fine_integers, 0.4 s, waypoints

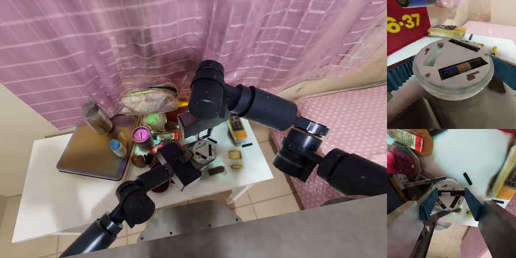R 455 -99 109, 3 0 -100, 27 -96 1, 43. L 419 -93 41, 43 -82 -38, -89 -46 0, 91. Base. Head -10 60. Camera 151 -13 701, 49 -8 -87, -17 -99 0
45546,-9886,10915,31065,4336,497,4250,41917,-9286,4114,18947,-11439,12696,9133,0,0,0,-1736,10479

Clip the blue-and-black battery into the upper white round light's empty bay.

44098,-8643,8752,31005,5402,-163,3039,41941,-9264,4125,18938,-11462,12710,7539,-2,-1,-5,-1723,10459
